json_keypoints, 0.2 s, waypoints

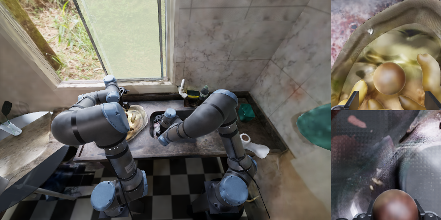R 476 44 39, 0 26 -97, 70 -69 -18, 55. L 597 350 236, 0 0 -100, -26 -97 0, 88. Camera -100 15 1060, 64 -2 -77, -3 -100 -1
{"right": {"points": [476.4, 13.0, 155.3, 450.0, 69.5, 46.2, 502.7, 18.3, 32.5]}, "left": {"points": [596.8, 349.7, 356.4, 582.9, 297.7, 236.4, 610.5, 401.7, 236.4]}}

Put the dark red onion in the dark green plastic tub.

{"right": {"points": [492.8, -13.2, 170.7, 481.4, 28.1, 57.3, 506.4, 5.1, 51.7]}}
